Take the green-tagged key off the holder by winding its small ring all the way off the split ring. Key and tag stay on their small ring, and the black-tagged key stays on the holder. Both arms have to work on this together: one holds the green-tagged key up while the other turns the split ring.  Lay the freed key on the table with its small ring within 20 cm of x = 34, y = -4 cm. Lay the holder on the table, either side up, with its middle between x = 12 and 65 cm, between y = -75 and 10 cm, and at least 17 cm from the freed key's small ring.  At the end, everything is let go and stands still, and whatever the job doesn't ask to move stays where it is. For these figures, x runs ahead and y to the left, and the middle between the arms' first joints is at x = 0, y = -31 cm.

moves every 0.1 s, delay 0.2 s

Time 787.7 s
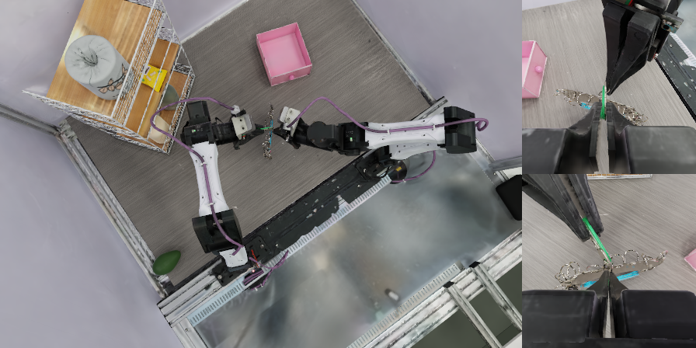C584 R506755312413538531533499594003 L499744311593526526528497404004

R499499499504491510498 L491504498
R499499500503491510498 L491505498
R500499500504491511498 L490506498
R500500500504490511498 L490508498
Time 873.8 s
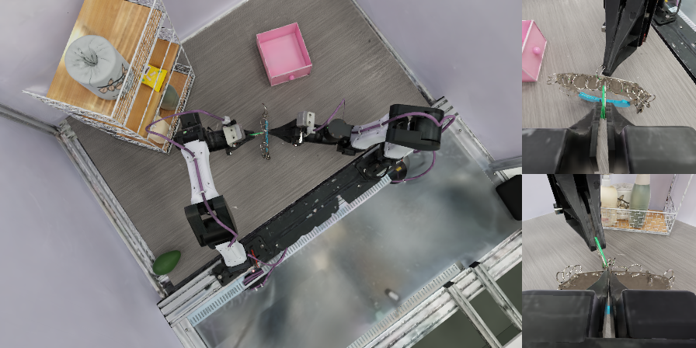C584 R503759313401492511511500599003 L492757310593525528529501404003

R499491500501500504498 L505500494497501498498
R499491499501506504498 L505500494497501498498
R499491498501512504498 L505500494497501498498
R499491499501518504498 L505500494497501498498
R499492501501521503498 L505500494497501498498
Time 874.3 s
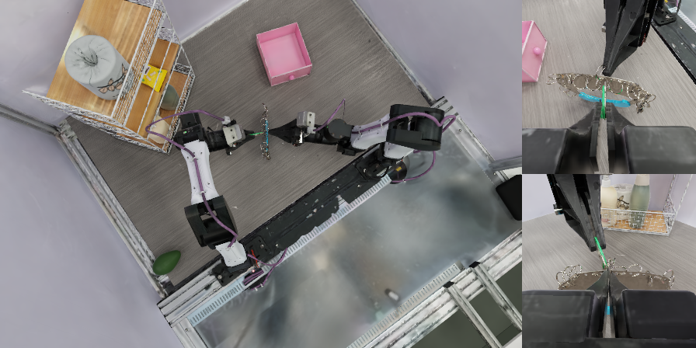C584 R503758312401492512512500599003 L492757310593525528529501404003

R499492503501523503498 L505499496
R499494505501524503498 L504500496
R499495506500525503498 L504501497
R498495505500525503498 L504502497
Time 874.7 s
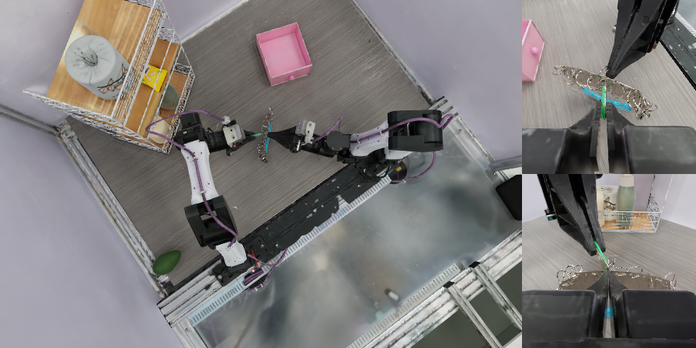C584 R503757310404491528528499596003 L493757310593524528529499404003

R499495506500518504498 L504501497
R500494505500511504498 L504501497
R500494504500505505498 L504501497
R501494503500503505498 L504501496
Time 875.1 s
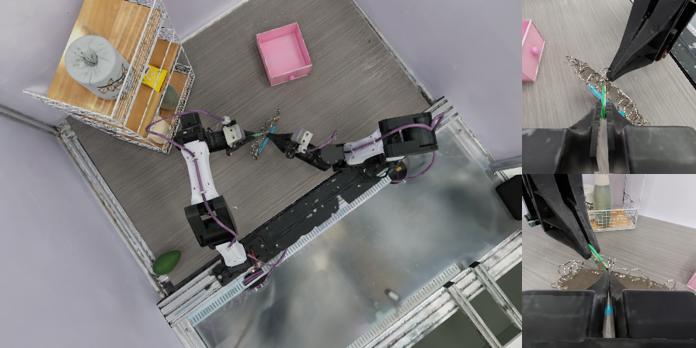C584 R502757310412492547547497588003 L492757310593524528529499404003

R501495503500502505498 L504501496
R500495503500502505498 L504502495
R500495502500502505498 L504502495
R501494502500502504498 L504502495497501499498
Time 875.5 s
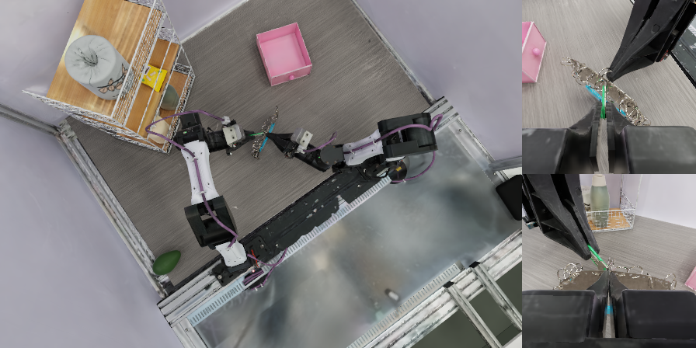C584 R502757311413492548549498587003 L492757310593524528529500404003

R501493501500501504498 L505501495497501499498
R502493501500500504498 L505500495497501498498
R502493501500500504498 L505500495497501498498
R502493501500500505498 L505500494496501498498
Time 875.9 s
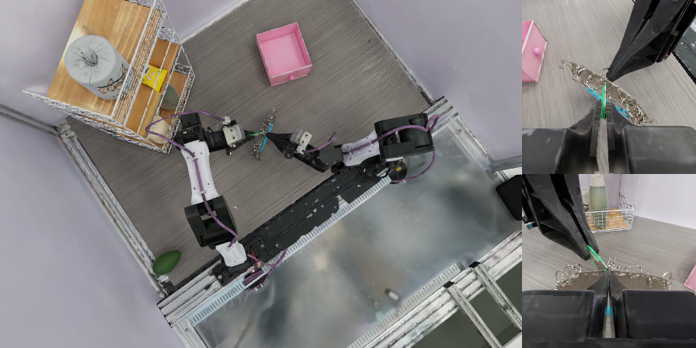C584 R502758311413491549550497587003 L492757310593525528529501404003

R502493501500500505498 L505500494496501498498
R502492501499500505498 L505500494496501498498
R502492501499500505498 L505500494496501498498
R502492501499500504498 L505500494496501498498
R502492501499500505498 L505500494496501498498
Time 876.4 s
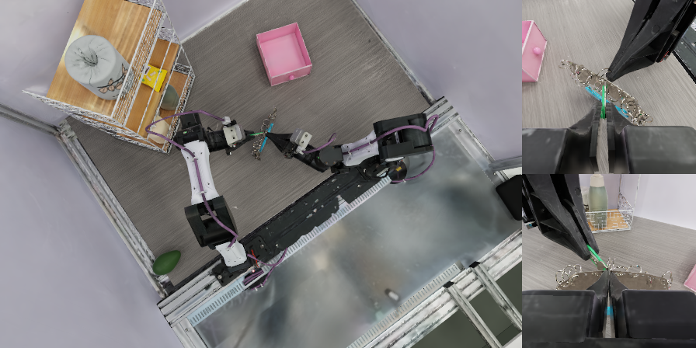C584 R502758311413491549550497587003 L492757310593525528529501404003

R502492501499500504498 L505500494496501498498
R502492501499500504498 L504501494496501498498
R502492501499500504498 L503502493496501498498
R502491502499500504498 L502503492496501498498
R502491502499500504498 L501504492496501498498
R503491502499500504498 L501504491495501497498
R503491502499500504498 L500505490494500497498
R503490503499500504498 L499506490493500497498
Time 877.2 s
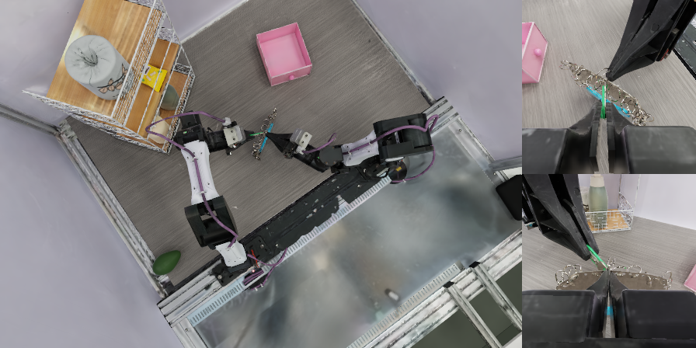C584 R502758311413491549550497587003 L492757310593525528528504404003

R503490503499500504498 L498507489492499496498
R503491503499500504498 L498507489492499496498
R502491503499501504498 L498508490491499497498
R502492503499501504498 L499508490491499497498
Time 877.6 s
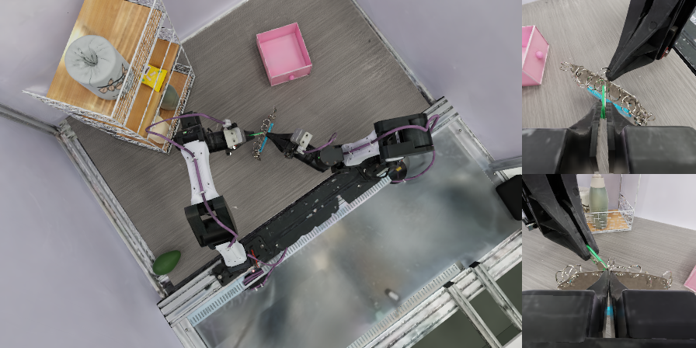C584 R502757311413490549549497587003 L492757310593524528527506404003

R502492503499501504498 L500508490490499497498
R502492503499501504498 L499509490490499497498
R502492503499501504498 L499509490490499497498
R502492503499501504498 L499508490490499497498
R502492503499501503498 L499508490490499497498
R502492503499501503498 L499506490490499497498
R502493503500501503498 L499503490490499497498
R502494503500501503498 L499501490490500498498
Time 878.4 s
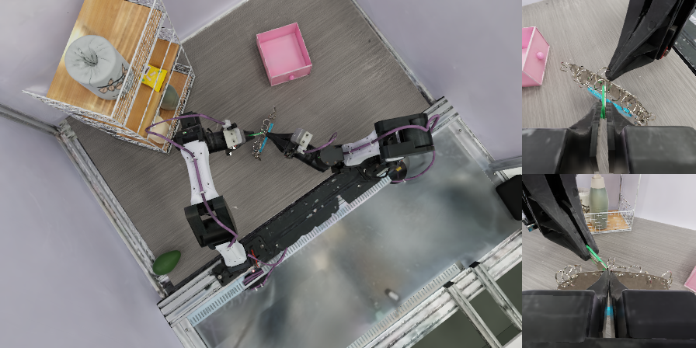C584 R502757311413490549549498587003 L492757310593524528527507404003

R502495503 L499499490490500498498
R502495503 L499496491490499498498
R502497503 L499496492491499498498
R502497503 L499498492491499498498
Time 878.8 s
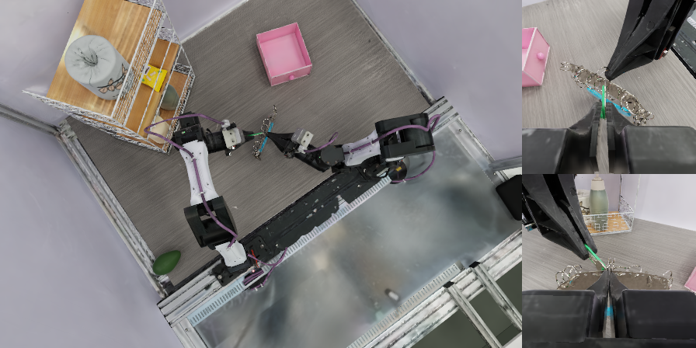C584 R502756311413489549549498587003 L492755309593524528527506404003

R502497503 L499498492491499498498
R502498502 L499498492492499497498
R502498502 L499499492492499497498
R502499502 L499499493492499497498
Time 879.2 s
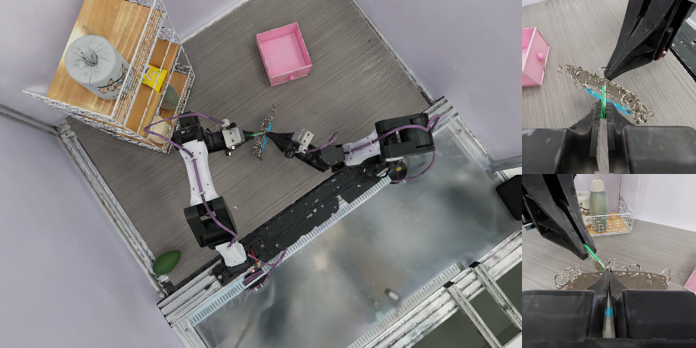C584 R502756311413489549549499587003 L492755309593524528527505404003

R502499503 L499499493492499497498
R502499503 L499499493492499497498
R502499503 L499500493492499497498
R502499502 L499500493492499497498
R502499503 L499500493492499497498
